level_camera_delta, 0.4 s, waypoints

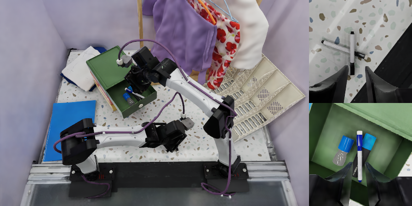R -80 748 480, -59 76 28, 48 5 88, 25. L 99 891 275, 54 80 28, 61 -14 -78, 31. Camera 973, 1 88 48, 100 -1 0

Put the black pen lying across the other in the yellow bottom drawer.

R538458509506523495501 L502546503498503497501
